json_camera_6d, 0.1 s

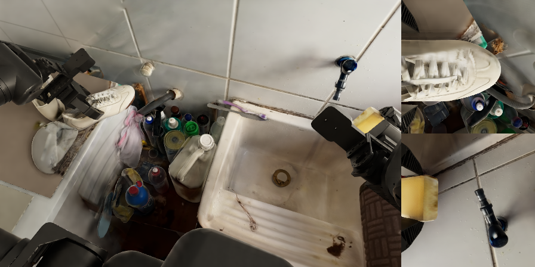R 371 -18 553, 44 -35 83, 47 -70 -55, 56. L -345 -90 854, 27 24 93, 62 70 -36, 92. Camera 751, 0 -45 -89
{"right": {"position": [0.371, -0.018, 0.553], "rotation": [-0.765, -0.627, 0.148, 0.466, -0.697, -0.545], "gripper": 0.056}, "left": {"position": [-0.345, -0.090, 0.854], "rotation": [0.736, -0.676, -0.041, 0.621, 0.697, -0.358], "gripper": 0.092}}

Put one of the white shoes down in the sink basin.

{"right": {"position": [0.371, -0.018, 0.553], "rotation": [-0.766, -0.626, 0.147, 0.465, -0.697, -0.545], "gripper": 0.015}, "left": {"position": [-0.345, -0.088, 0.857], "rotation": [0.731, -0.681, -0.039, 0.627, 0.693, -0.356], "gripper": 0.052}}
